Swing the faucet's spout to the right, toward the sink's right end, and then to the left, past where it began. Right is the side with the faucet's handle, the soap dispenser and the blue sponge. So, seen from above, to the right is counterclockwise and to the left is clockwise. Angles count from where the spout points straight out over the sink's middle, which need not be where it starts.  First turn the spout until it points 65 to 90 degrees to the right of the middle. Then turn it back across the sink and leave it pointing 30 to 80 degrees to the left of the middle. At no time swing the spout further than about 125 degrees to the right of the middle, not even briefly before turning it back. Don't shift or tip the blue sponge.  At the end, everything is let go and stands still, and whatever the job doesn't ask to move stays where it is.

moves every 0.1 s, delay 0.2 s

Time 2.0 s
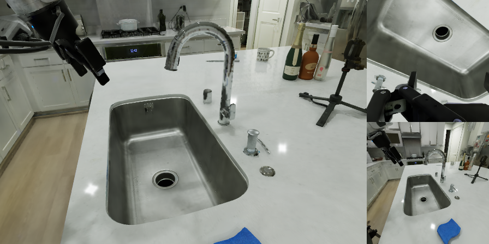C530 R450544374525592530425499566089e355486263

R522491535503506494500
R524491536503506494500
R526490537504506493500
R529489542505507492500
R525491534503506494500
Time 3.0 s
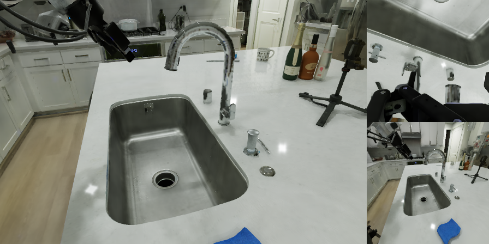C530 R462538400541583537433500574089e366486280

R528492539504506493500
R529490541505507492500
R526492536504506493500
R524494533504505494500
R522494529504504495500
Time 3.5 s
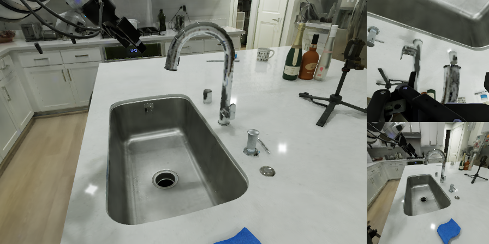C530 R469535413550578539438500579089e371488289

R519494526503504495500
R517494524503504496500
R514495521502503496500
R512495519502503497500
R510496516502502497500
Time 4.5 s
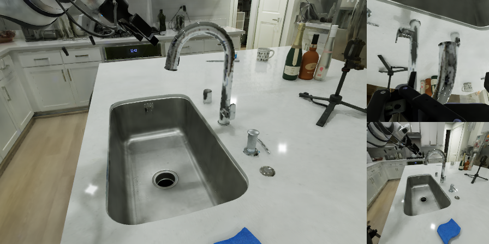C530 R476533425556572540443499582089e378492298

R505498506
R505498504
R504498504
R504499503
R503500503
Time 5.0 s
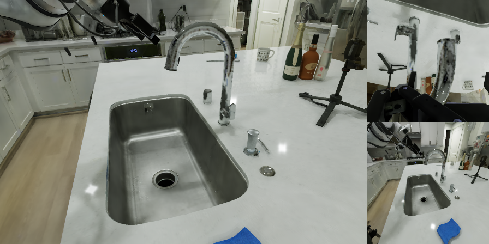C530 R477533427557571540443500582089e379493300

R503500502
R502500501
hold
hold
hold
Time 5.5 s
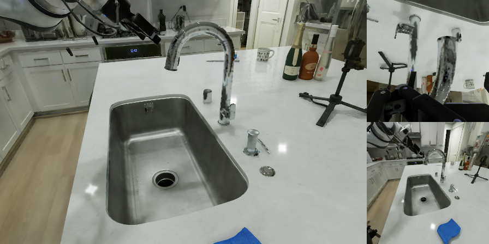C530 R478533427559571540444500583089e379493301

hold
R512502507
R525505514
R524506514
R532508519
R536508523
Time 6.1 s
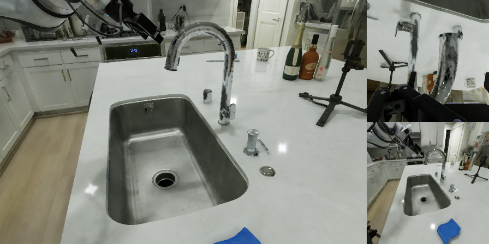C530 R482533429560570539445500583089e381495303

R534505521
R538505523499498502500
R541505524499498503500
R534503520499497503500
R536503518499497503500
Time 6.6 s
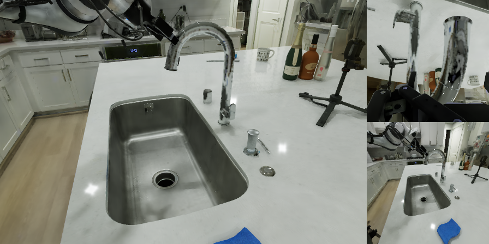C530 R493535436561569539445501584089e389503312

R538503516499497503500
R535502506500498503500
R532502496500498503500
R522502481500496504500
R512502470500495504500
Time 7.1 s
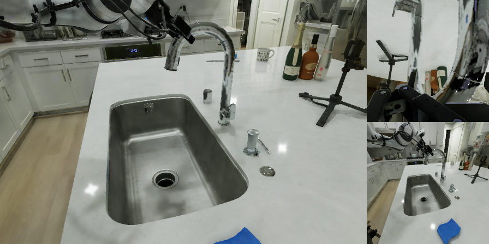C530 R506536440561569539445502584089e397512319

R508500459500493504500
R511500446499493503500
R510500447498494503500
R514501443498493502500
R515502443498491502500
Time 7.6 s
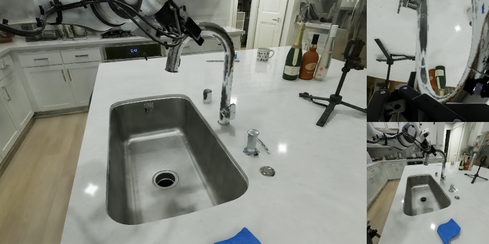C530 R511536433558569543441500580089e399510315

R515503446499490502500
R521503446499490502500
R525503447499489502500
R524503453499489501500
R528503457500489500500
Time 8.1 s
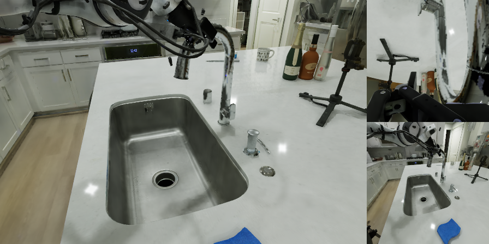C530 R519536418553570548433500574089e401506307

R531503461501489500500
R530502467501489500500
R536501471503490498500
R540500475505491497500
R541500478506492496500
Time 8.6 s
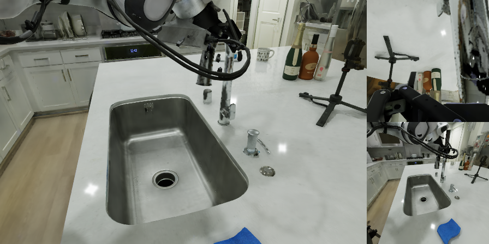C530 R530536407548569554425501567089e406507301

R533499482505494497500
R532499486506495496500
R529497490506496496500
R527497491506497496500
R526497492506498496500
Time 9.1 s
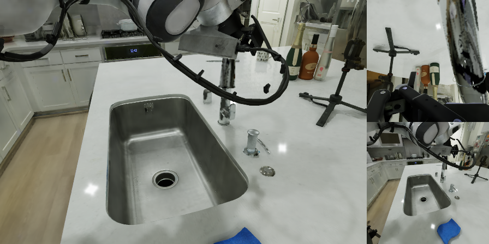C530 R540537402547565560422500562089e412511300

R523496493506498497500
R521496494506498497500
R519496494506498497500
R518496494506498497500
R518496494505498497500
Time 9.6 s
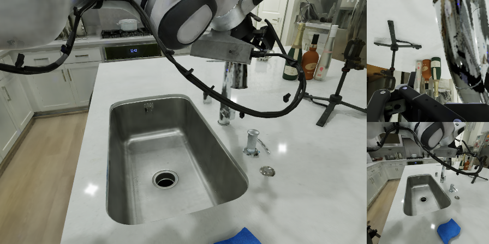C530 R546537402549561562421501561089e416515300

R516496494505498498500
R513496494504498498500
R510496494504498499500
R508496494503499499500
R507496494503499499500
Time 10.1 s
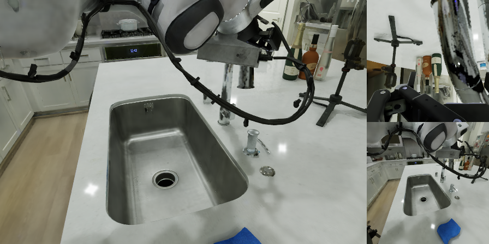C530 R549537401549559564420501561089e418518300

R506496494503499499500
R506496494503499499500
R506496494
R505495494
R504495495
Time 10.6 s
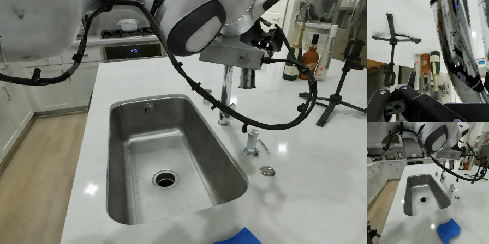C530 R550537401548557566420499559089e418519300

R503495495
R502496496
R501496497
R501496497
R500497498
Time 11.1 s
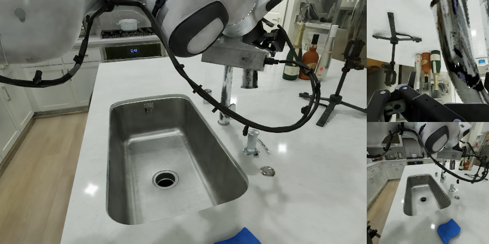C530 R551537400549557566420500560089e419519300

R500497499
R499497499
R499498500
R498498501
R498499501
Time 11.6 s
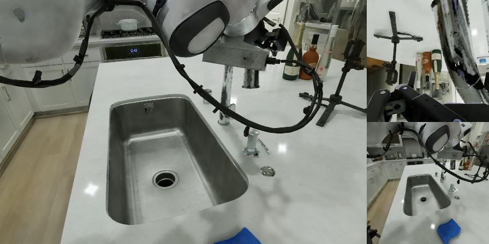C530 R551536400549556566420500560089e419519299

R497500502
R497500502
R497501502
R497501502
R497501502
R497501502
R493502517
R489503531
R488504533
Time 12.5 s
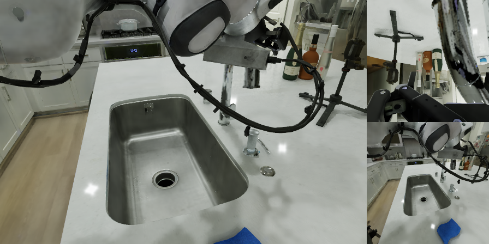C530 R552535400550556566420500560089e419519300

R481507535501501500500
R476509532501502499500
R482510521500503499500
R473511508498504500500
R461511498496504502500
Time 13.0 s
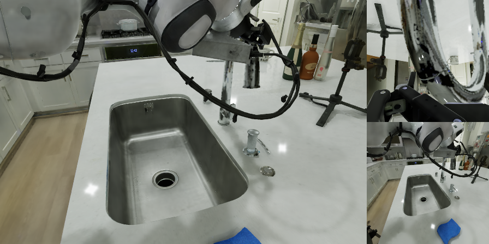C530 R545534412550553569419499559089e416518303

R453511496495503503500
R442511500495504504500
R436511504496505503500
R433511508496506503500
R432511515497507502500
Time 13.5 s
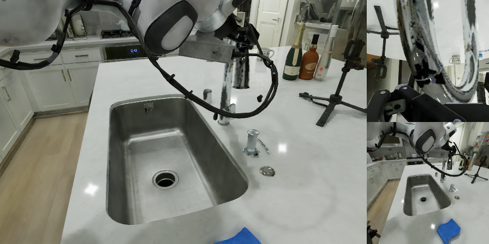C530 R536534411552554566422499563089e409510302

R432511521497507502500
R433510525498507501500
R437510532498508501500
R441510537499508500500
R445510540500509500500
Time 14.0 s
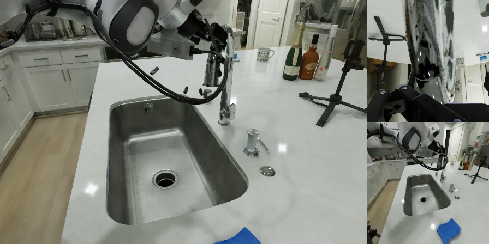C530 R518534416558556559429500570089e397501303

R451510544502508498500
R456509547504508496500
R460508548505507494500
R466508551506506492500
R470507555507504491500
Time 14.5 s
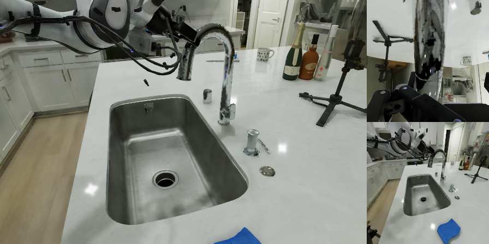C530 R504534429566553552438500579089e387500309

R474506560508502489500
R478505565508500488500
R481504569508499487500
R484504568507498487500
R491504569507496486500
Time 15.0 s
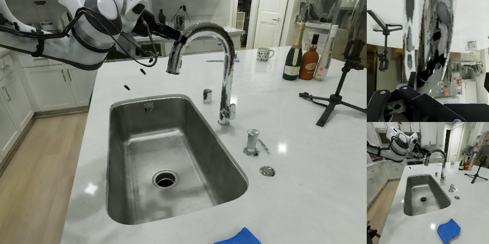C530 R497534443575542552444498583089e382505320

R496505570507495485500
R499505559505495487500
R503506556504495487500
R506506553504495488500
R508506549504495490500
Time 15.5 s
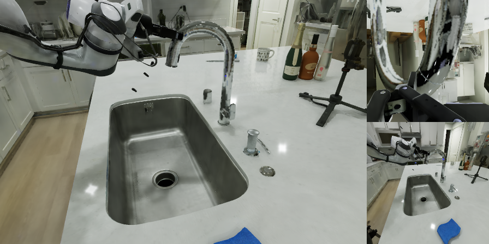C530 R496533460578529555443498582089e383517332

R510506545504495491500
R509506538504496493500
R509507532503496494500
R499507517501497496500
R489507503500498497500
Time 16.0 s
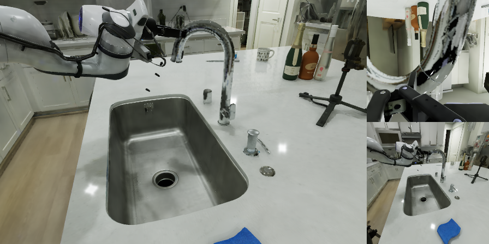C530 R499533471579520558441498580089e388529338

R477504489497499501500
R467503479495500505500
R464505477494501507500
R463503474492501511500
R465506474491502512500
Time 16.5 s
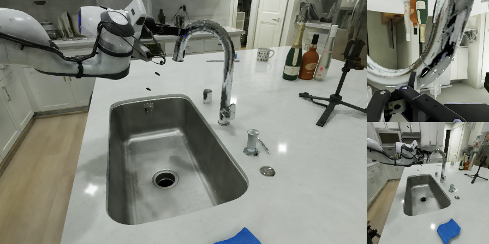C530 R495529469579519558441499581089e386527338

R467509476489502512500
R468511481489500511500
R466508482487501514500
R465504481486501516500
R470504486488500513500
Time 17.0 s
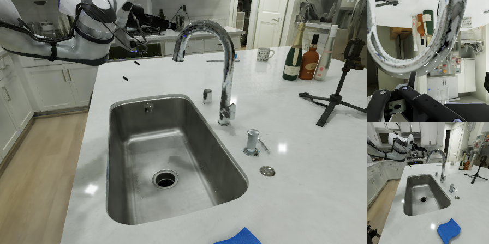C530 R489526461579532552446498584089e379514331

R476505492492498509500
R484510497494497505500
R490516500495497503500
R492517501496497502500
R492515502497497502500
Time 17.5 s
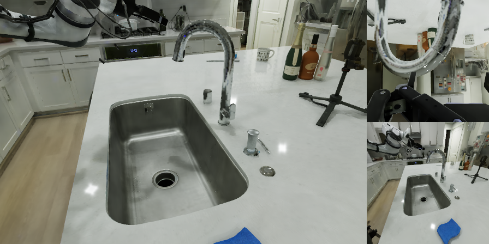C530 R484523457577544547448498586089e377508326

R492510501498498501500
R494504501
R497499499
R499498499
R500498499
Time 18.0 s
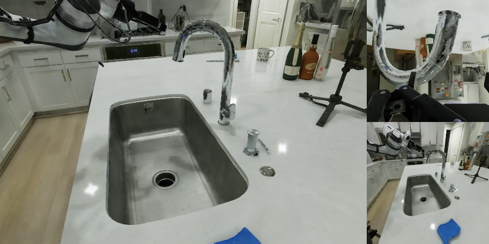C530 R482527458575547548446500584089e377508326

hold
hold
hold
hold
hold
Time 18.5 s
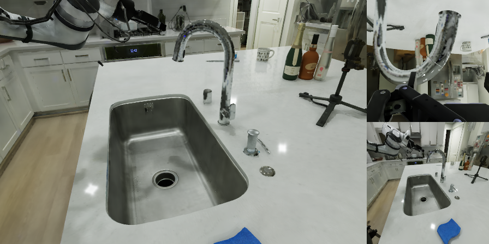C530 R482527457575547547446500584089e377508325

hold
hold
hold
hold
hold
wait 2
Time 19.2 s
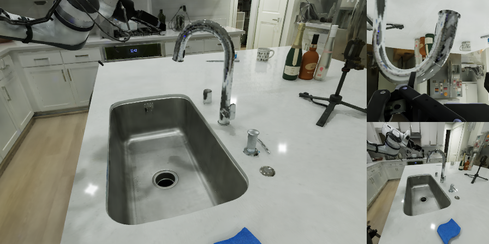C530 R481526457575546548446500584089e377508325

hold
hold
hold
hold
hold
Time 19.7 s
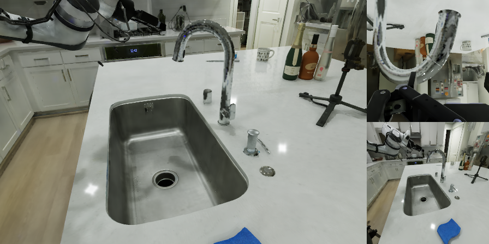C530 R481526457575546548446500584089e377508325

hold
hold
hold
hold
hold
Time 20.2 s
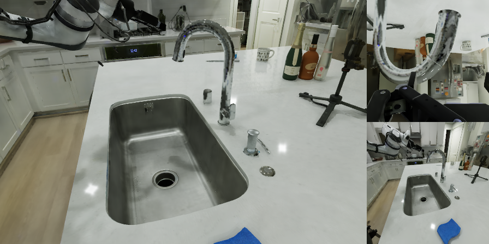C530 R481526457575546548446500584089e377508325

done
